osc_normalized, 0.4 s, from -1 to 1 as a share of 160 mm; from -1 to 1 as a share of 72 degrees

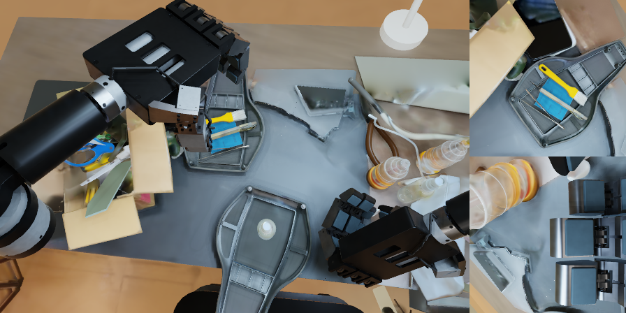R 486 -164 29, 84 -4 -54, 12 -96 26, 0, tips -113 -75 122, -89 -85 113, -54 -87 103, -34 -106 98. L 589 140 195, -19 15 -97, 98 9 -17, 114, tips -113 44 143, -159 172 128, -135 195 128, -108 213 121. Camera 387 39 613, 31 10 -95, 8 -99 -8

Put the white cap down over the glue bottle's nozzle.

[-0.049, -0.045, 0.348, -0.003, 0.002, 0.000, 1.00, 0.000, 0.000, 0.000, 0.000, 0.000, 0.000, 0.000, 0.000, 0.000, 0.000, 0.000, 0.000, 0.000, 0.000, 0.000, 0.000, 0.000, 0.000, -1.00, 0.000, 0.000, 0.000, 0.000, 0.000, 0.000, 0.000, 0.000, 0.000, 0.000, 0.000, 0.000]
